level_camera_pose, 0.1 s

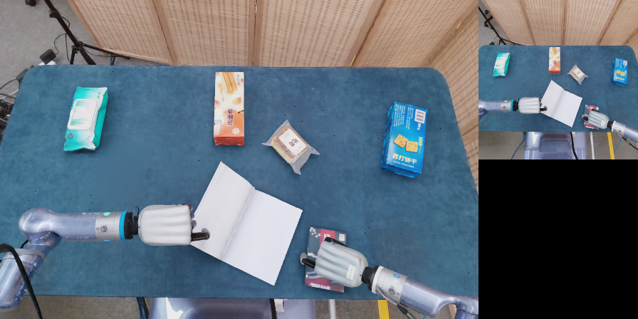R 228 831 59, 1 100 -1, -99 1 17, 98, tips -34 68 137, -44 152 145, -40 75 88, -58 70 83, -71 71 70. L -101 724 114, 40 91 -4, 91 -41 -10, 34, tips 3 92 120, 20 126 147, 25 77 92, 37 78 76, 51 81 62. Camera 843, 0 93 37, 100 0 0
R557708265501600499401501517098t500500500i500500500m500500500r500500500l500500500 L475681278540591496591459490034t500500500i500500500m500500500r500500500l500500500

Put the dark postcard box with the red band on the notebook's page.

R557708265502600499401502517062t500501499i500499500 L475681278540591496591459490032
